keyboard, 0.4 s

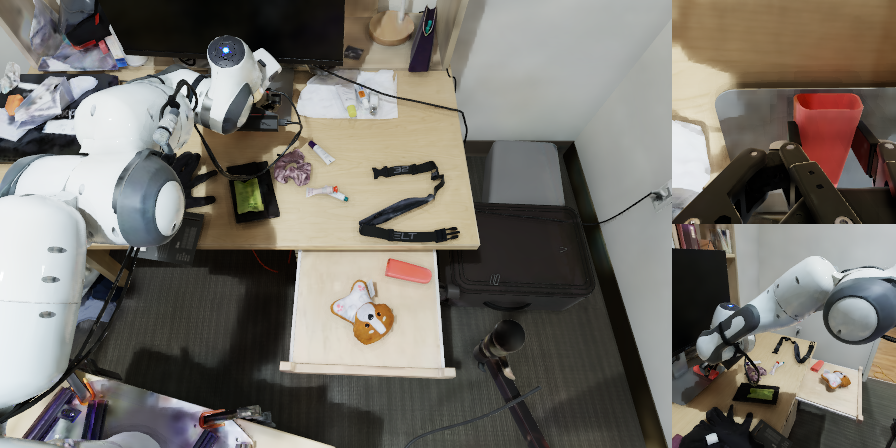R -202 892 785, 0 92 39, -100 0 0, 41. Camera 928, 0 89 45, 100 0 0

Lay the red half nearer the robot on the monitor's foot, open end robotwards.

> x39
